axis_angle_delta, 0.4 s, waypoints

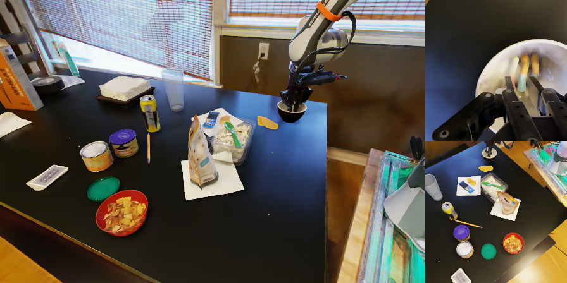R 411 -335 45, 0 1 -100, 63 78 0, 23. Camera 213 501 479, 48 -65 -59, -82 -58 -3

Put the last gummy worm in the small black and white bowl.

position: -0.2 0.1 1.0; rotation: 0.76 0.57 0.30 0.2; gripper: 2.3
